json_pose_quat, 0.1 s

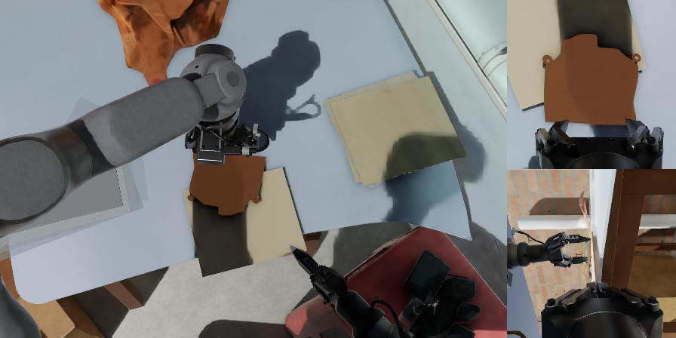R 426 -69 7, 67 75 0, 0 0 -100, 1. L 598 72 13, 7 0 -100, -2 100 0, 85. Camera 137 -20 1106, 37 3 -93, 8 -100 0
{"right": {"position": [0.426, -0.069, 0.007], "rotation": [0.661, -0.660, 0.252, -0.252], "gripper": 0.001}, "left": {"position": [0.598, 0.072, 0.013], "rotation": [0.036, -0.012, 0.999, -0.002], "gripper": 0.085}}

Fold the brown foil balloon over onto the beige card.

{"right": {"gripper": 0.000}, "left": {"position": [0.595, 0.072, 0.010], "rotation": [0.033, -0.011, 0.999, -0.001]}}
